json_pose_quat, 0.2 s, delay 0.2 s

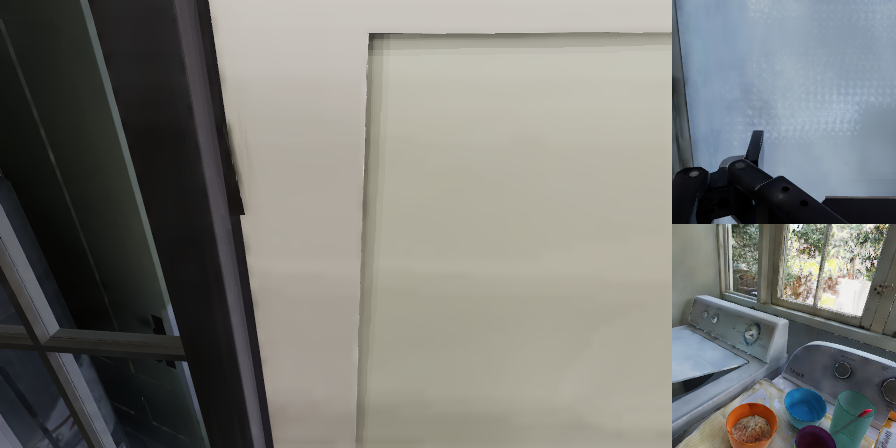R 237 307 97, 67 6 -74, -73 -10 -67, 88. Camera -187 -1413 1011, -18 86 -48, 98 21 0
{"arm": {"position": [0.237, 0.307, 0.097], "rotation": [0.262, -0.701, 0.615, -0.246], "gripper": 0.088}}

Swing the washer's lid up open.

{"arm": {"position": [0.270, 0.312, 0.188], "rotation": [0.269, -0.696, 0.622, -0.237]}}
